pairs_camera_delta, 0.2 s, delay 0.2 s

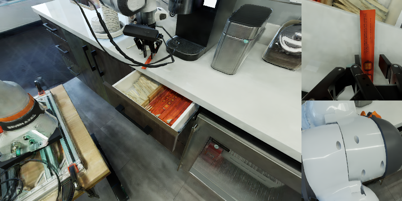R -9 -226 743, 6 62 78, -91 -30 30, 36. Camera 451, -2 -65 -76

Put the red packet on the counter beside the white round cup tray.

position x=-9 y=+12 z=-11 rotation rx=-2.0 ry=-4.0 rz=-1.1 grip=+1
